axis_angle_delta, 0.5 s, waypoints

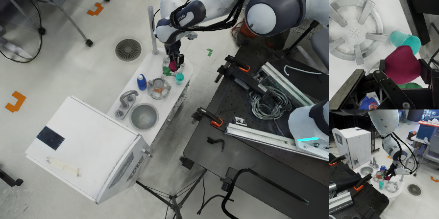R 590 -79 128, -28 24 -93, -85 39 36, 53. Camera 355 393 1060, 15 -24 -96, -84 -53 0

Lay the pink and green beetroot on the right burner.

position: 3.1 -5.2 -5.0; rotation: 0.33 -0.73 0.60 20.1; gripper: 5.3
